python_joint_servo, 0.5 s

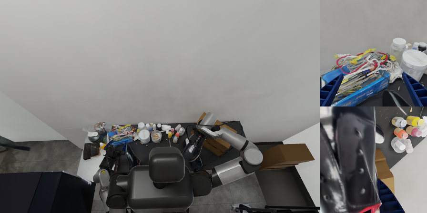R joints -117 -98 93 -123 78 -81 8, 346 -301 311, 19 -4 -98, 74 66 11, 9. L joints 29 9 30 -131 -98 -49 -31, 340 311 195, 92 -28 -26, -29 -96 0, 102. Camera -86 12 1352, 55 -3 -84, -4 -100 1
right.servo_j([-2.034, -1.716, 1.617, -2.138, 1.353, -1.405, 0.140])
right.gripper.move(0.009)
left.servo_j([0.507, 0.164, 0.520, -2.292, -1.707, -0.847, -0.549])
left.gripper.move(0.102)

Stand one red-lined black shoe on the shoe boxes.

right.servo_j([-1.987, -1.773, 1.622, -1.880, 1.305, -1.367, -0.524])
right.gripper.move(0.000)
